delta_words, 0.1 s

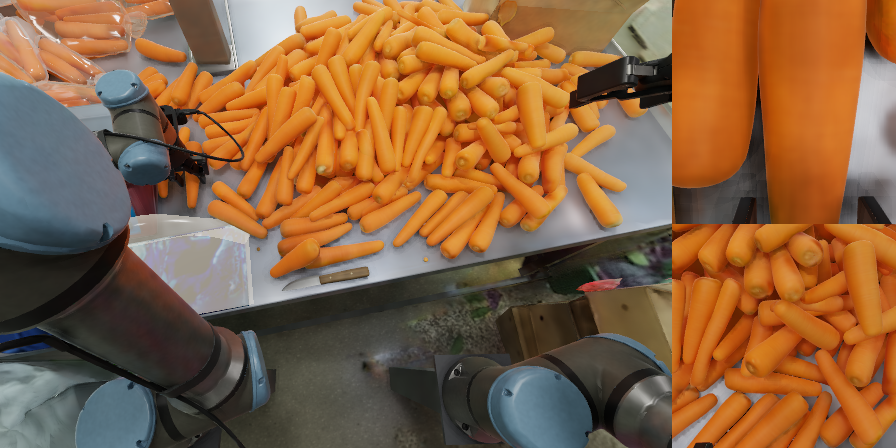R 357 319 314, 1 88 48, 100 -1 -1, 87. L -369 721 432, 0 100 3, 99 0 15, 52. Camera 747, 1 92 40, 100 -1 0

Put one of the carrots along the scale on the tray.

L right 0 cw 1 close 42
